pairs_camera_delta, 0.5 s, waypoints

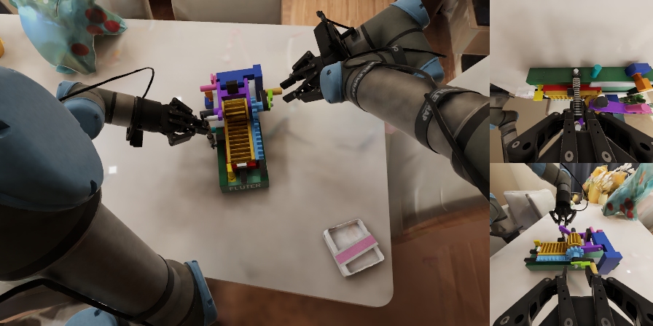R 106 -182 768, -76 37 54, -10 -88 47, 40. L -109 -92 783, 87 15 47, -10 -88 47, 18. Camera 758, -8 -46 -88

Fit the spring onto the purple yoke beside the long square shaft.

R: position x=+0 y=+0 z=+0 grip=-1 | L: position x=+3 y=+1 z=+1 rotation rx=-0.1 ry=-1.8 rz=+1.0 grip=-17
